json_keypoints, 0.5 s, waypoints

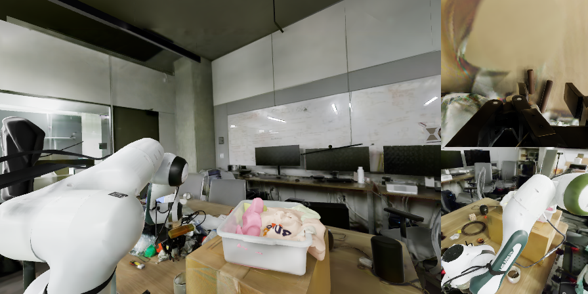R 556 422 28, -2 -1 -100, -97 24 2, 44. Camera -99 -391 602, 81 58 1, 58 -81 -5
{"arm": {"points": [558.7, 422.9, 147.6, 587.2, 413.8, 27.1, 525.3, 429.3, 28.2]}}

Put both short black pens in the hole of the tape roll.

{"arm": {"points": [558.9, 424.3, 133.0, 590.2, 416.8, 13.0, 527.5, 431.3, 13.0]}}
